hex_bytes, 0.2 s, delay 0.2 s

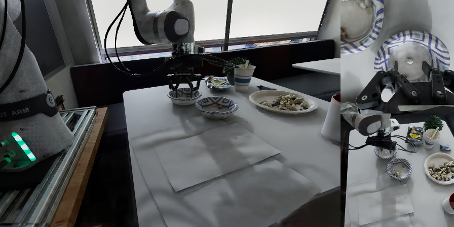R 46 267 669, 0 100 0, -99 0 16, 59. Camera 287, -3 46 89, 100 6 0

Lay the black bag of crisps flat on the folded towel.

69375B6519887CA7BC51B
